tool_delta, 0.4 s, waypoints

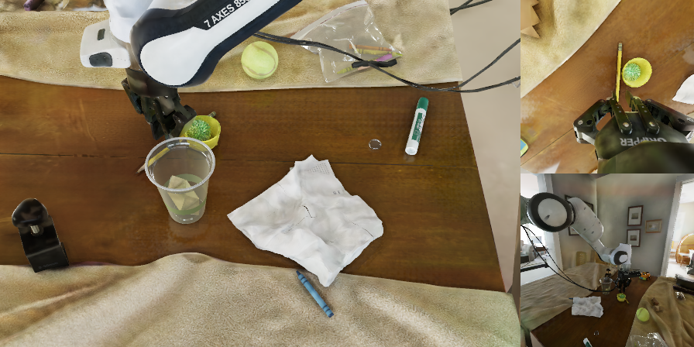R -148 746 681, 2 100 -1, 76 -2 -65, 28. Camera 785, 0 78 63, 100 0 0

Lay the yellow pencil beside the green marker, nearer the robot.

R500495534502499501501
